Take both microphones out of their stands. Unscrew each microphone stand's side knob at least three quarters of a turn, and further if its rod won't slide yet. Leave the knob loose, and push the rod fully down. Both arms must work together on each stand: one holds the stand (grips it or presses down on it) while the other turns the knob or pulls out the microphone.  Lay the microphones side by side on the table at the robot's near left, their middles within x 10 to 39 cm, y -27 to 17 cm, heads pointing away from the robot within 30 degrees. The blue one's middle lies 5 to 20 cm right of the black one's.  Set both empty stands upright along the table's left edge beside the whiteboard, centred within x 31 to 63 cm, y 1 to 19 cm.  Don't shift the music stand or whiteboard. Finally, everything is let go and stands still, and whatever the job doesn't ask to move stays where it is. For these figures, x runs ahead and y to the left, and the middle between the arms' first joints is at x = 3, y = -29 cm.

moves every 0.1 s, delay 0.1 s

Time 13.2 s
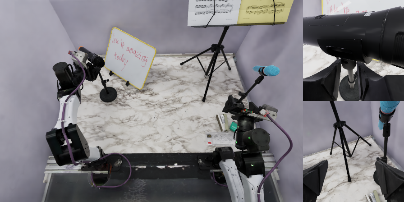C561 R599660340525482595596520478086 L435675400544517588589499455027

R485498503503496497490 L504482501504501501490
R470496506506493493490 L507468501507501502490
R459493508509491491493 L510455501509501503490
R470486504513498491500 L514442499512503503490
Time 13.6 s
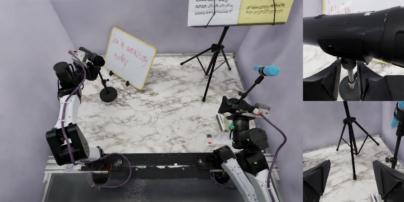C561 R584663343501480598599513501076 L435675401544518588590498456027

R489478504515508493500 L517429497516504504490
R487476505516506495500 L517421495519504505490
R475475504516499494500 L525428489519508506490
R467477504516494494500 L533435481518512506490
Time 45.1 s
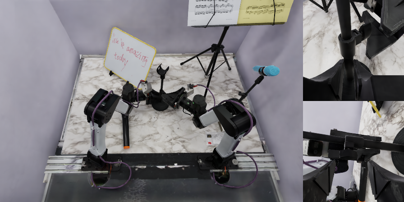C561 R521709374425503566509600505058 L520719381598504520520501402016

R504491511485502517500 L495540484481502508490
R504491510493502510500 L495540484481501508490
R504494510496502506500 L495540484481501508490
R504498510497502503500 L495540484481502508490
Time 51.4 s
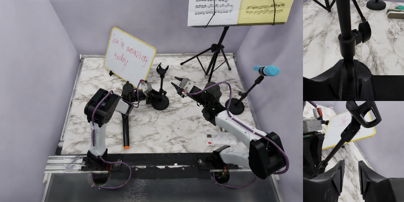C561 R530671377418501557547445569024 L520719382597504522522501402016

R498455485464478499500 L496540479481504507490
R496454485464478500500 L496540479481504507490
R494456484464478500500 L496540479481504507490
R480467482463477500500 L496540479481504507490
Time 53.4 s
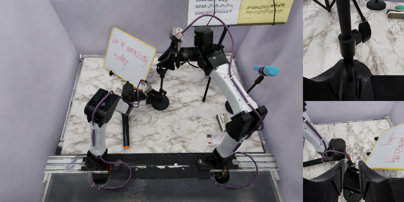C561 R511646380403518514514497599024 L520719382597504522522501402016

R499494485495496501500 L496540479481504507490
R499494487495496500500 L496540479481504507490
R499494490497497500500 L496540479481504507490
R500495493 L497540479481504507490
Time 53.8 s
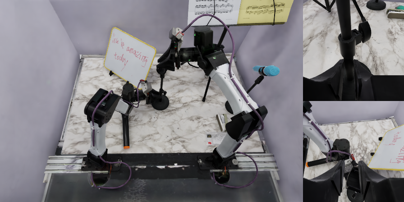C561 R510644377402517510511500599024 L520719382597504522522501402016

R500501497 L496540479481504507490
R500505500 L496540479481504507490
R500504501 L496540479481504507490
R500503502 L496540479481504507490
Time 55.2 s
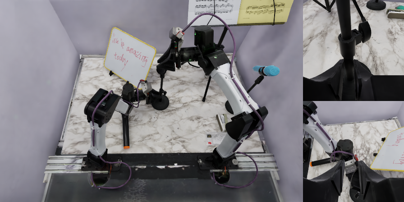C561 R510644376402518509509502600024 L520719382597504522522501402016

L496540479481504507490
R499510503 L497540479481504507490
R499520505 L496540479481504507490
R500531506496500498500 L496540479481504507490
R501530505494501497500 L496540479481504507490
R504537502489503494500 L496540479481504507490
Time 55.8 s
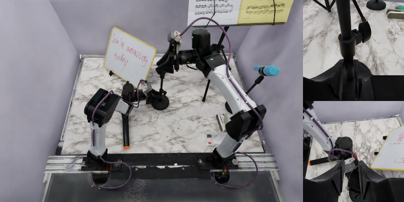C561 R509650378402518508508503600024 L520719382597504522522501402016

R506548501485504491500 L496540479481504507490
R507558500484504491500 L497540479481504507490
R507564499485504491500 L496540479481504507490
R508567498486504491500 L496540479481504507490
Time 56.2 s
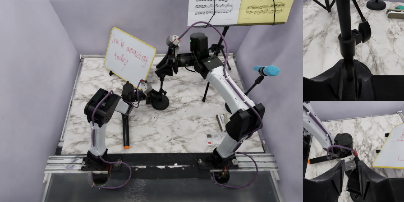C561 R509658378402520507508507599024 L520719382597504522522501402016

R508566497487504492500 L496540479481504507490
R509564496488504492500 L496540479481504507490
R510563495489504493500 L497540479481504507490
R510549496490504493500 L496540479481504507490
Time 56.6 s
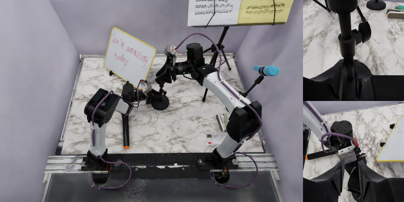C561 R509671378402521506508509599024 L520719382597504522522501402016

R511547495489504493500 L496540479481504507490
R511544495489505493500 L496540479481504507490
R512547494488505492500 L496540479481504507490
R511541494488505492500 L496540479481504507490
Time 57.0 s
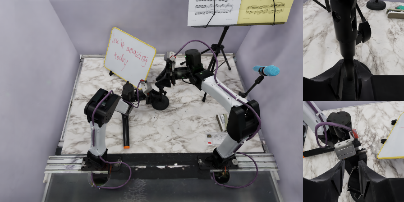C561 R509677377402520507508506599024 L520719382597504522522501402016

R512546494485505491500 L496540479481504507490
R512550494484505490500 L496540479481504507490
R512553494483505490500 L496540479481504507490
R512556494481505489500 L496540479481504507490
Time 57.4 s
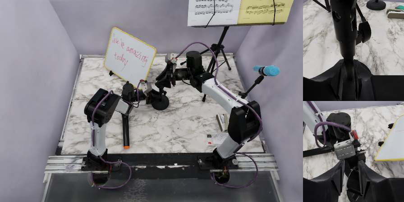C561 R509678377402518508508502600024 L520719382597504522522501402016

R512559494480505489500 L496540479481504507490
R512562493479505488500 L496540479481504507490
R513564493478505487500 L496540479481504507490
R513565493477505487500 L496540479481504507490
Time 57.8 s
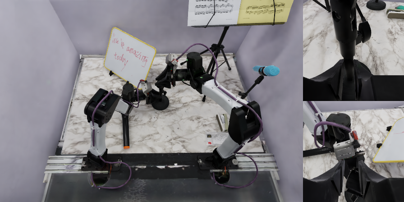C561 R509678377402516508508499600024 L520719382597504522522501402016

R513565493476505486500 L496540479481504507490
R513565493476506486500 L496540479481504507490
R513565493475506486500 L496540479481504507490
R514565492475506486500 L496540479481504507490
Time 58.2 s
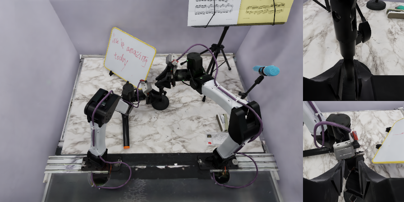C561 R509678377401515508507498600024 L520719382597504522522501402016

R514565492474506486500 L496540479481504507490
R514565493474506486500 L496540479481504507490
R514565493474506486500 L496540479481504507490
R514565492474506485500 L496540479481504507490
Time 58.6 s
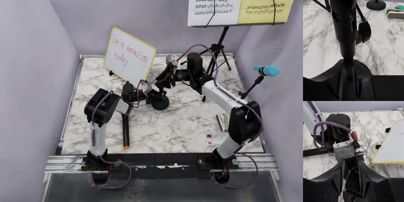C561 R509678377401515508507497600024 L520719382597504522522501402016

R512550494478505488500 L496540479481504507490
R510535496481504490500 L497540479481504507490
R509520498485504492500 L496540479481504507490
R509520498485504492500 L496540479481504507490
R509506499489503494500 L496540479481504507490
R509492499493502496500 L496540479481504507490
R510476500497501499500 L496540479481504507490
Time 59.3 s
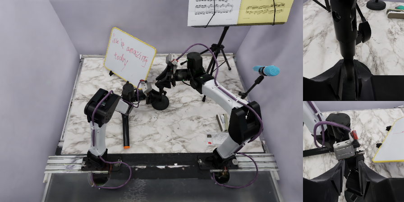C561 R509678377402517508508500600024 L520719382597504522522501402016

R522471499 L496540479481504507490
R534466499 L496540479481504507490
R544462497503500502500 L496540479481504507490
R536463494505499502500 L496540479481504507490
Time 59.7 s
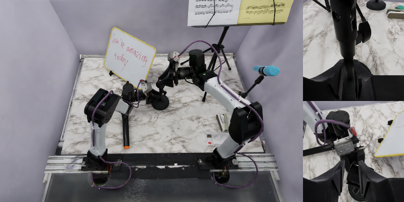C561 R514676378403520509511507599024 L520719382597504522522501402016

R535464488506500503536 L497527483485504506490
R537468485506502503536 L498513486488504504490
R545472484506504503527 L499500490492504503490
R537479486505504503500 L499500490492504503490
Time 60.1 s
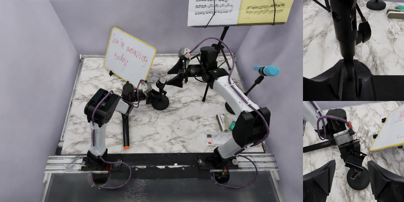C561 R525670378403519513514504599059 L520719382597504522522500402016

R537489486503507503500 L500486492496504501490
R535498485502509503500 L500472495500504499490
R538501485502512503500 L501460497504504497490
R544495489505515503500 L495448499508504496490
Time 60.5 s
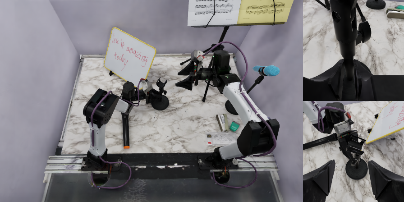C561 R538672374405519524525505597059 L520718383597507522522497402016

R544490491507516503500 L489435500512504494490
R541491493507516503500 L485426501516504492490
R528492496505512502500 L488427502519503491490
R527494497504512502500 L479428502520503492490
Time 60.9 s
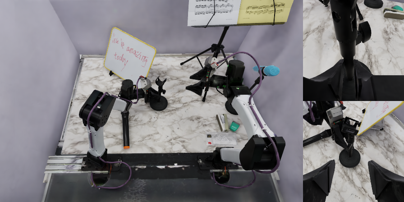C561 R551672372410516540541502591059 L516714383597509521522493403016

R531496497504513502500 L470433499519503493490
R539500494504516502500 L460436496518503494490
R532496496504514502500 L466441496518502494490
R530494495505513502500 L465449494517501496490
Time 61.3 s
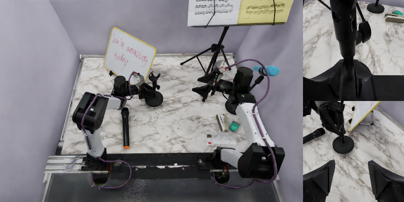C561 R561674370416514552553502585059 L506707385597506524524496403016

R530496496505513502500 L465456493515500497490
R538501495504516502500 L459461493514499498490
R531497496504513501500 L466461494515499498490
R529495495504512501500 L465461499516496498490
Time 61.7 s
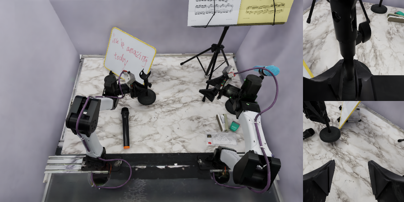C561 R571676369424512564565501576059 L495705386596506529529495404016

R530496494504512501500 L465463500516495498490
R537501492503515502500 L460465500516494499490
R530499493503512501500 L468465499516496499490
R527498493504510501500 L466464503517493500490
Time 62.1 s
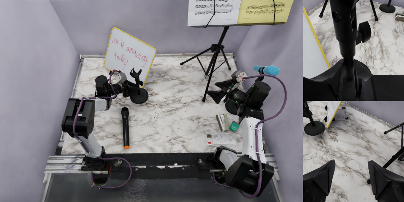C561 R581678367435511575576501565059 L483705389592507538538494408016

R528498493504510501500 L466464503518493500490
R535502491504513502500 L461466504517491501490
R528499492504511501500 L467466503517493501490
R526497492504510501500 L465465506518491502490
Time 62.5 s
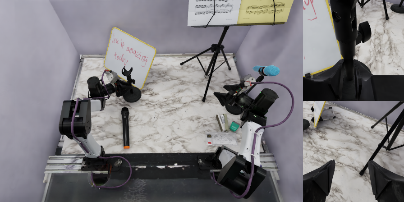C561 R591680366446509584584501554059 L472705392588507547548493412016

R528496493504510500500 L466465506519491502490
R536500492504513501500 L461466508519488503490
R529500494503511501500 L468465507519490503490
R528500494504510501500 L465465509519489504490
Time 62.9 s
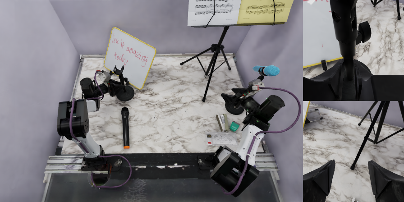C561 R599682364455507589589501545059 L463706394583507555556493417016

R530498495504510500500 L465465511519489504490
R540499494504514500500 L459467513519487505490
R533499495503511500500 L466467511519489505490
R532500497503510500500 L463469513518488505490
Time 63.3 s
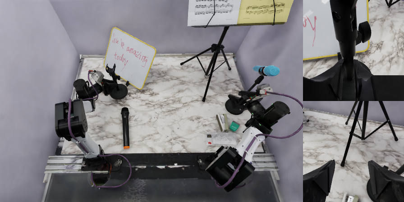C561 R611683362469505595595501530059 L451706398574507567567494426016

R535500499503510500500 L463470514517487505490
R543502499503512501500 L457472517517486505490
R535500499502510501500 L465470514517489506490
R534497505502507500500 L461466517518487507490
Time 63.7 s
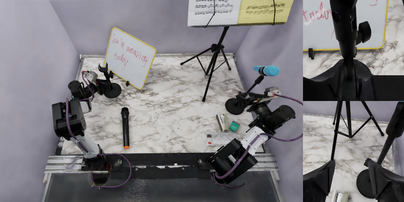C561 R622686362480504598598504520059 L440709401564508576577493436016

R534492511503504498500 L460461519519487507490
R543490516503503498500 L454459522520485508490
R537484513503503496500 L462458519520488508490
R525478507505502494500 L459457519520487509490
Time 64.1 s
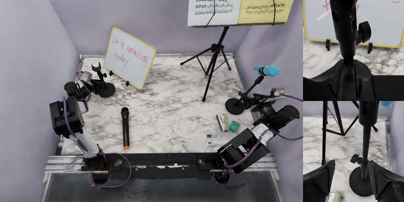C561 R630689365481505598598508518059 L431711404555508583583493445016

R511477502505501493500 L458455520520487509490
R507480500504501494500 L452455523520485510490
R506482500503501495500 L452465522520486510490
R506483500503501496500 L454475520520486510490
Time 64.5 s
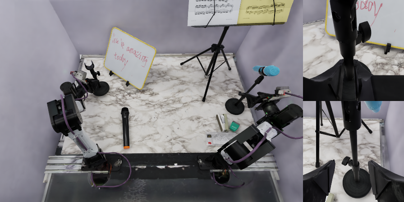C561 R633688366483503598598506517059 L419713409541509591591493459016

R505484500503501496500 L468473516520491511490
R503489500502500497500 L481477512520495511490
R501493499 L489478509519498511490
R500495499 L493492505513499507490
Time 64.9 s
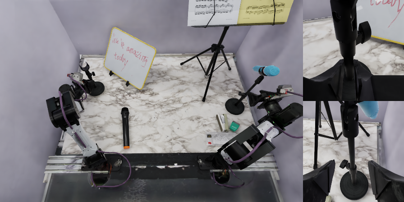C561 R635684366483502599599502517059 L412718411534506594594497466016

R499498499 L496506501506499503490
L497515498500499500490
L497514497
L498513497497499499490
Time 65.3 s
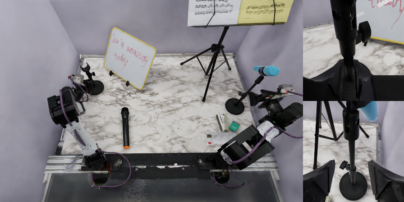C561 R634683366483502598598501517059 L412719412534501594594501466016

L498513496496499499540
L498513496496499499540
L498513496496499499537
L498503496499499501505
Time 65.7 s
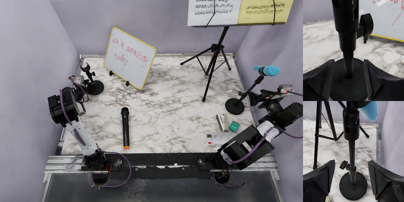C561 R634683366483502598598501517059 L412723412534505594594497466054

L498496497
L498495497502500502500
L494485486503500502500
L491474476503500502500
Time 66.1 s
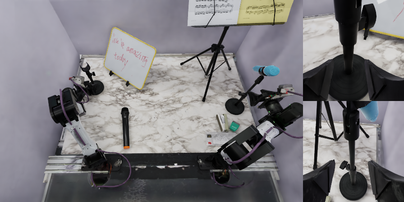C561 R634683366483502598598501517059 L411724411533507594594496467055

L492471476503501502500
L493460475505502503500
L497459476504504503500
L499467471502504501500
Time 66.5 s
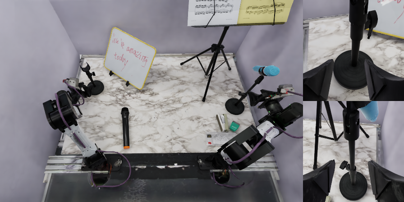C561 R634683366483502598598501517059 L406716403530505595595498470055

L499470473501504501500
L500475477501504501500
L503481481499504500500
L504486484499504499500
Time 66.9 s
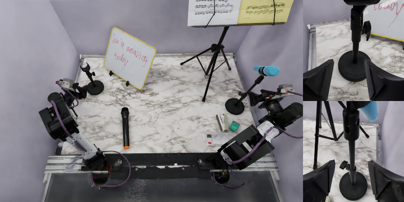C561 R634683366483502598598501517059 L403709397529503595596500471055

L505488487499504499500
L505489489499504500500
L505491490499504500500
L504490491500503500500
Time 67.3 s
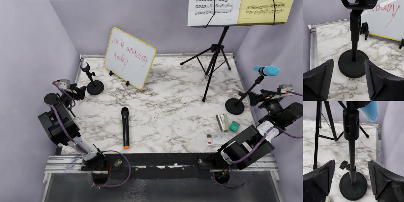C561 R634683366483502598598501517059 L403705393531504595595499470055

L504490491
L504490491
L504492493
L505492495
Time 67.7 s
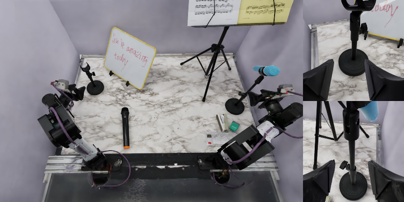C561 R634683366483502598598501517059 L402703391530504595595499470055

L505495497
L506496497
L505495497
L505495498
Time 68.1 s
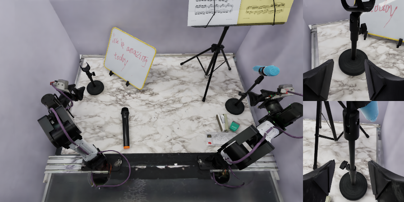C561 R634683366483502598598501517059 L402703391531504595595499469055

L504495498
L503497499
L502499499
hold
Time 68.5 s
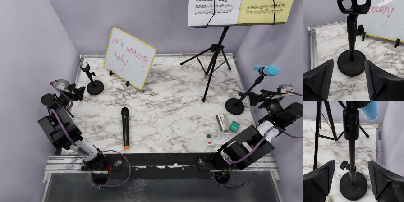C561 R634683366483502598598501517059 L403702390533504594594500467055

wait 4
R498502507500502500500
R496503515500504500500
R495503520500505500500
R494503524500504500500
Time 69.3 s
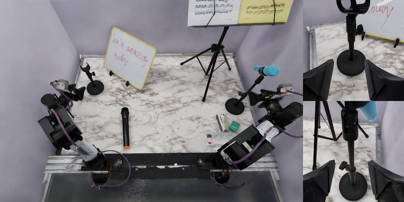C561 R633684368484502599599501516059 L404702390533504594594499467055

R497502523501504500500
R500500522501504500500
R502496516502503499500
R502492511503502498500
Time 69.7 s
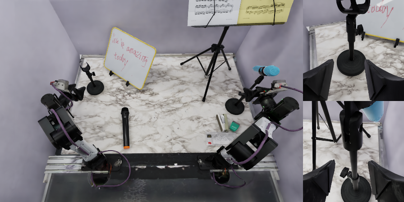C561 R632687374485504599599505514059 L404702390533504594594499467055

R503488506504502496500
R502487505504501496500
R500487505504501496460
R500487505504500496460
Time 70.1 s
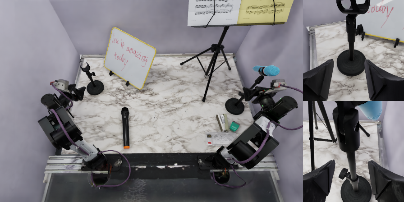C561 R633688375487505599599505513055 L404702390533504594594499467055

R500488504504500496460
R500489503503500497478
R500492502502500498483
R499493501502499498489
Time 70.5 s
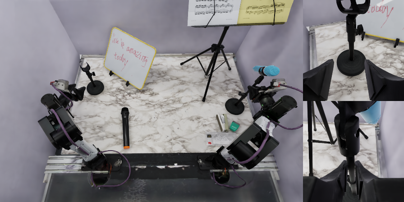C561 R633687375488503599599503512012 L404702390533504594594499467055

R499493501502499498489
R500493501502499499489
R497478501503499497490 L510495498502503500521
R495463501504499496490 L520491496503507501521
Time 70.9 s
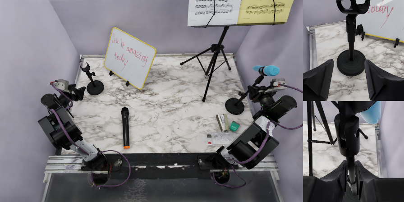C561 R633686375488503599599503512012 L404702390533504594594499467060

R493451501505499494490 L528486494505509502515
R491439499507500492490 L533481494507511503500
R490433497509500490490 L538480494509513504500
R489434496509501490490 L538481494508513504500
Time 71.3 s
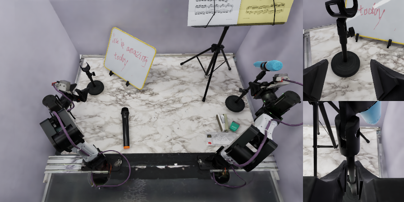C561 R631675377487501599599502513012 L411699387539501592592500461075

R481443493508499492490 L537481494508513504500
R473451490506497493490 L537480494508513504500
R467456488506496494490 L537480494509513504500
R461466486505495495490 L536483494508513503500
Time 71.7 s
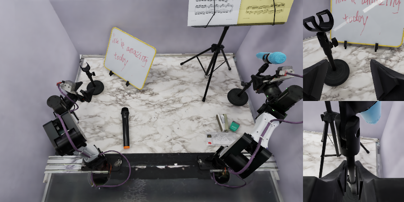C561 R624663376483498599598497517012 L421694385550496587587505450075

R457475485505493495490 L535484493508512503500
R455483484504493495490 L535483493508512503500
R467490487504495496490 L527486494506509502500
R467497488503495497490 L527485495506509502500
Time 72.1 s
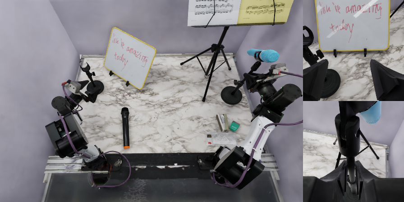C561 R610656372473495596596494527012 L430690383559492580581510442075

R467504489502495498490 L527487495506509502500
R461507488501494499490 L532487494506511502500
R469505489501496498490 L527489495505509502500
R470502490502496498490 L526488494505509502500
